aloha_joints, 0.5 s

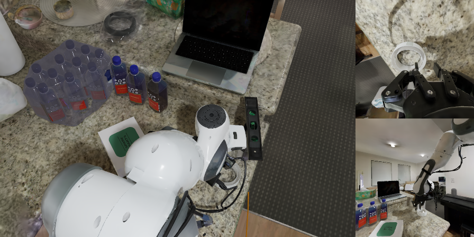R joints -7 3 -5 -144 -4 160 19, 507 -104 58, 19 -8 -98, 42 91 1, 43. Camera -10 -130 1034, 54 16 -83, 29 -96 0
[-0.116, 0.056, -0.081, -2.519, -0.071, 2.784, 0.328, 0.50]

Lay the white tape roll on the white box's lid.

[-0.125, 0.071, -0.077, -2.497, -0.114, 2.774, 0.376, 0.50]
